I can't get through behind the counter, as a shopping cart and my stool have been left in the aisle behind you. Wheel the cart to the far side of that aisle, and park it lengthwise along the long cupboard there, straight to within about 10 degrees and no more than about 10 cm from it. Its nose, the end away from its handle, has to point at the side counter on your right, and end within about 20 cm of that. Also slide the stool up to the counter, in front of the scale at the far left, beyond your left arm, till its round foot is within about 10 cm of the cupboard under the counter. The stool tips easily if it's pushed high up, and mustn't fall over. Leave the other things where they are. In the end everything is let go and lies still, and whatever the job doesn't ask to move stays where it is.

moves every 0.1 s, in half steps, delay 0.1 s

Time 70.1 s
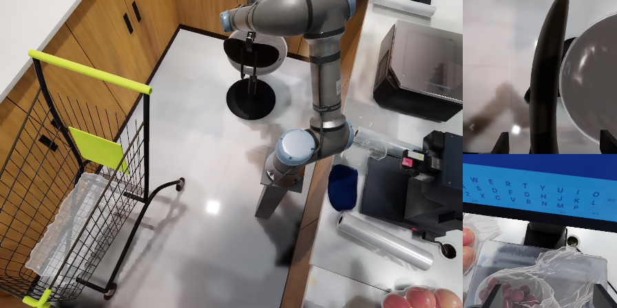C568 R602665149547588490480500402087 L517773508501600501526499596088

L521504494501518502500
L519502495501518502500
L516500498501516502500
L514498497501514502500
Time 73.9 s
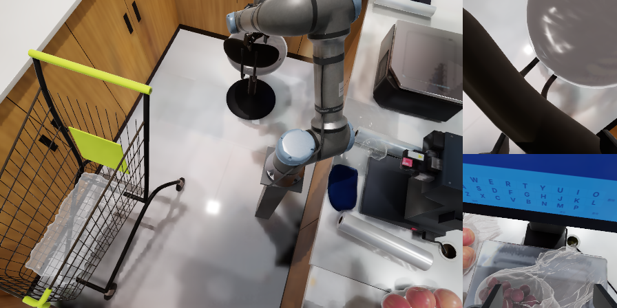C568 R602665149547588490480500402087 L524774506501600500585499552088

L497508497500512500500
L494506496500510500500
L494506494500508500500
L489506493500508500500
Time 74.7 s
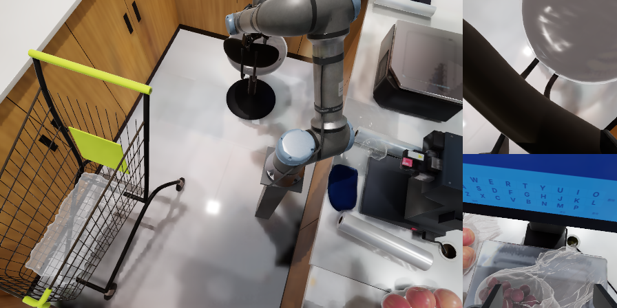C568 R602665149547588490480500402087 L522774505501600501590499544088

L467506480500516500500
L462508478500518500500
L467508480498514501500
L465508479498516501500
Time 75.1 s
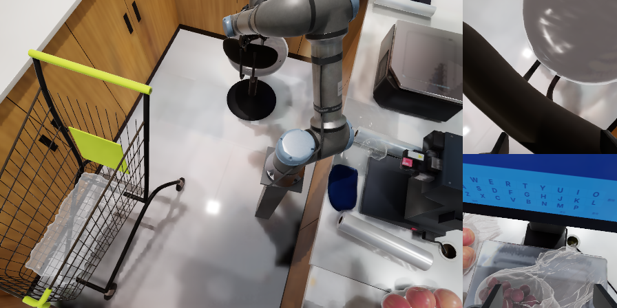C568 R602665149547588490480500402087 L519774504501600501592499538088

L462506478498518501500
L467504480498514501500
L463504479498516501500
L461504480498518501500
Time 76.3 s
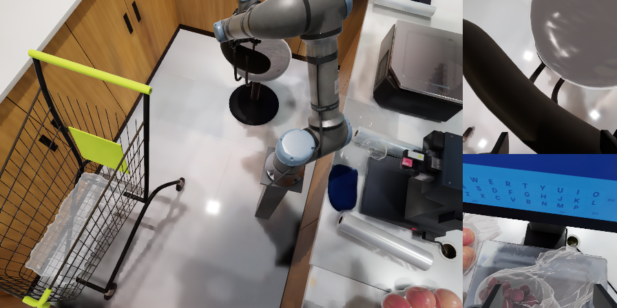C568 R602665149547588490480500402087 L508774500500600501598499519088

L473504489498512501500
L473502491500510500500
L476502492500508500500
L476502492500508500500
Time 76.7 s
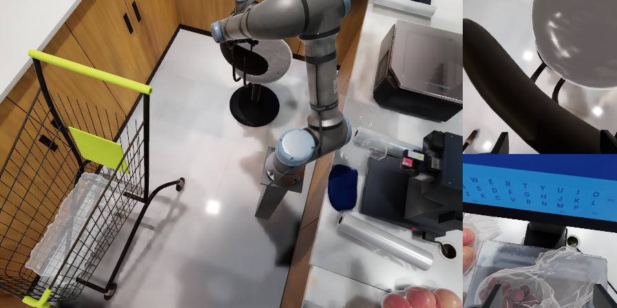C568 R602665149547588490480500402087 L505774499501600501599499514088

L478502493500508500500
L480502492498506501500
L483504493
L485504493498506501500
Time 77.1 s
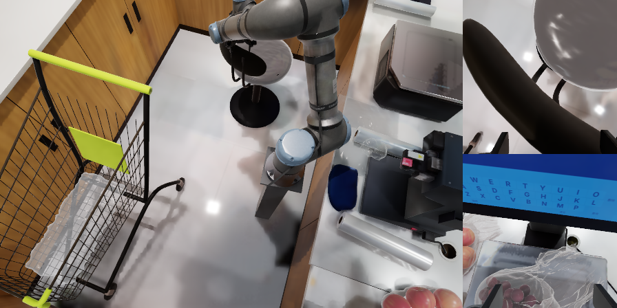C568 R602665149547588490480500402087 L503774498501600501599499510088

L485504493
L485504495
L487504494
L487504494500504500500
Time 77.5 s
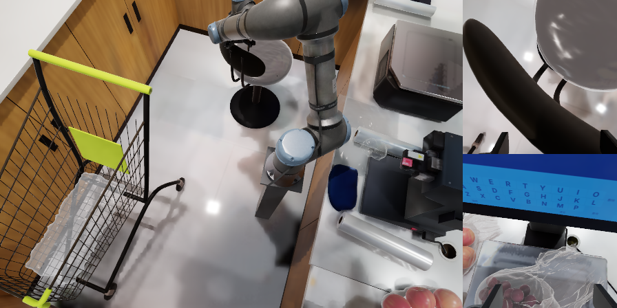C568 R602665149547588490480500402087 L501774498501600501600499508088

L487504494
L487504494500504500500
L487504494
L487504494498504501500
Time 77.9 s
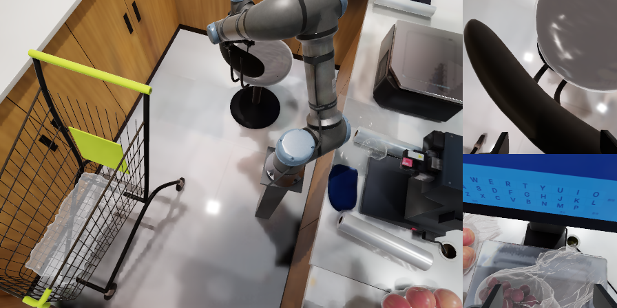C568 R602665149547588490480500402087 L500774498501600501600499507088

L487504494
L487504494498504501500
L487504494
L487504494
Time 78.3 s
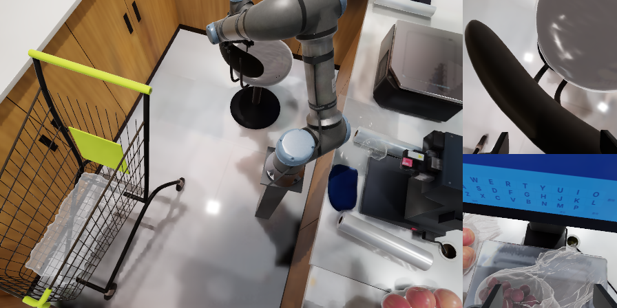C568 R602665149547588490480500402087 L499774498501600501600499505088

L490504495
L492504495
L494504494
L494506496
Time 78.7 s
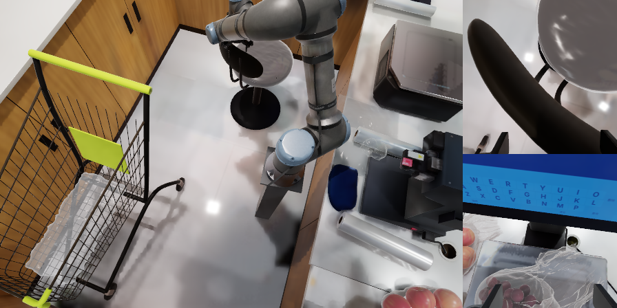C568 R602665149547588490480500402087 L499774498500600501600500505088

L500500500
hold
L503500501
hold
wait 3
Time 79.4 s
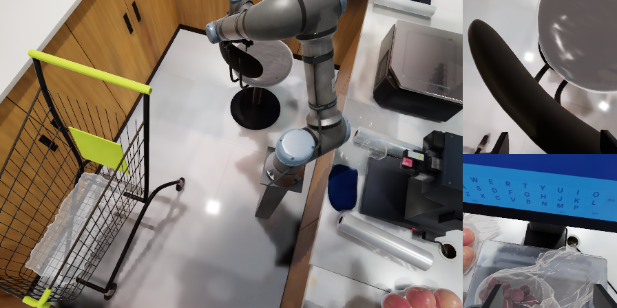C568 R602665149547588490480500402087 L499773498500600501600500505088

hold
L503510503500496500500
L506520506499494498500
L506528506499496498500
L505532507500500500500
L504526505500506500500
L503518503500512500500
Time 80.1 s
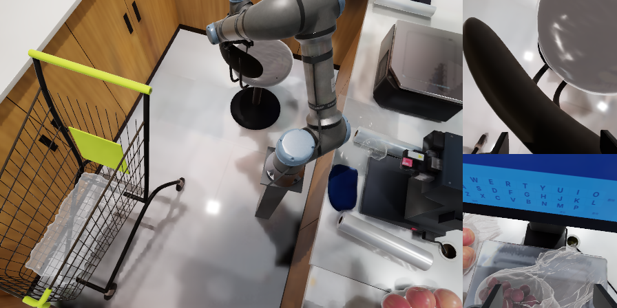C568 R602665149547588490480500402087 L500776498501600500600499506088

L500512500500514500500
L497508499500514500500
L496506499500510500500
L493508498500508500500
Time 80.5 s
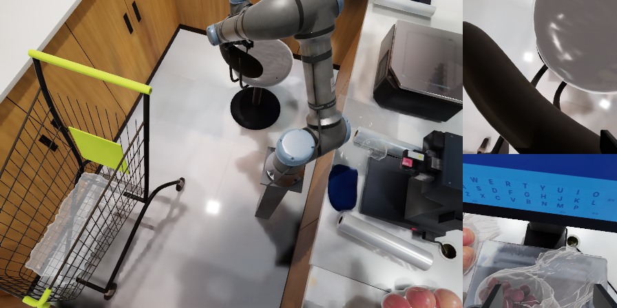C568 R602665149547588490480500402087 L500777499501600500600499501088

L489508498500508500500
L484506497498508501500
L473506497498512501500
L465504498498516501500
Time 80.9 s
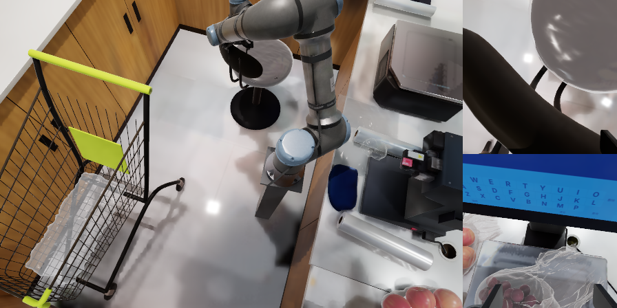C568 R602665149547588490480500402087 L499778499501600501600499497088

L459502498498520501500
L453502500500522500500
L452502502500524500500
L450502503500524500500
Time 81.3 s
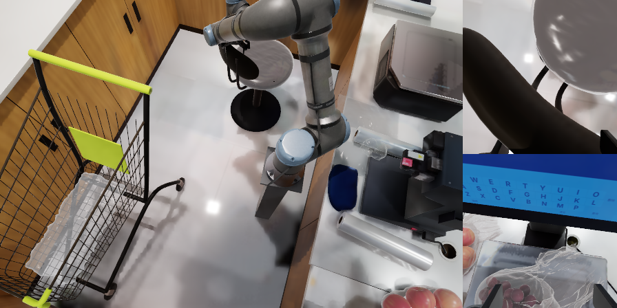C568 R602665149547588490480500402087 L495778499501600500599499490088

L451502505500526500500
L451502507500526500500
L451502507500526500500
L452502509500526500500
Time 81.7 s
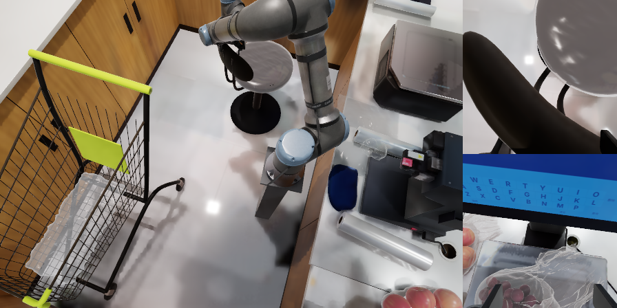C568 R602665149547588490480500402087 L490778500501600500598499479088

L452502509500524500500
L453500511498524501500
L462500507498518501500
L465500508498518501500
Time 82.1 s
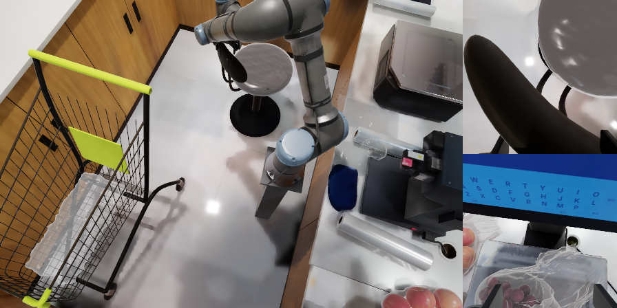C568 R602665149547588490480500402087 L485778502501600500595499469088

L467502508500516500500
L467502508500516500500
L469502507500514500500
L470502506500514500500
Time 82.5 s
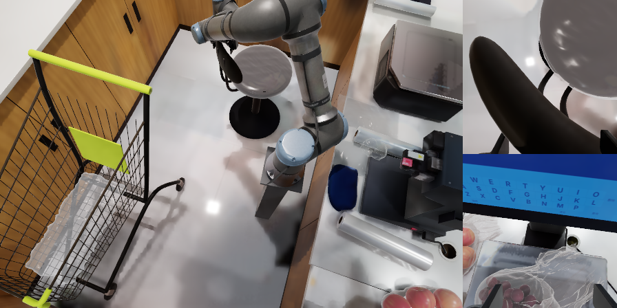C568 R602665149547588490480500402087 L482778503501600500592499462088

L470502506500514500500
L473500508500512500500
L475500507500512500500
L477500506500510500500
